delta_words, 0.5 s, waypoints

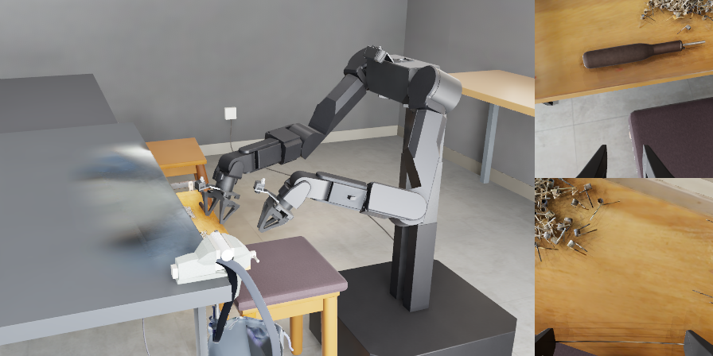R -163 758 1725, -30 92 -24, -62 0 79, 79. L -15 726 1578, -66 74 -12, -18 0 98, 22. Camera 787, 0 34 94, 100 0 0

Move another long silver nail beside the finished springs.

R left 4 down 5 near 5 tipnear 1 tipleft 1 close 2 L right 0 open 1
